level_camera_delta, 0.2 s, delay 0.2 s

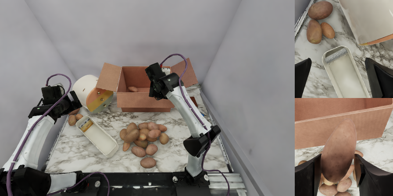R 64 544 452, 7 76 64, 99 4 -16, 52. L -456 607 409, -31 66 68, 88 -8 47, 92. Camera 851, 0 78 62, 100 0 0

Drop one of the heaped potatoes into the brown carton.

R500496503502499502459 L450564509486480492501
